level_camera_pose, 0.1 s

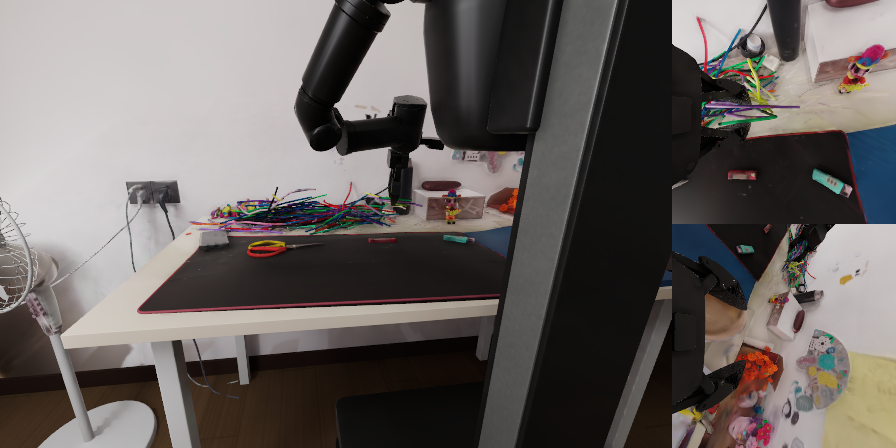R 710 53 883, -38 59 71, 86 -4 50, 92. L 184 200 940, -3 98 17, -5 17 -98, 32. Camera 291, 0 29 96, 100 0 0
R677513471462559571586496550092 L546550485497598517495517402032

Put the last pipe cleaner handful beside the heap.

L545555488494598517507517402000
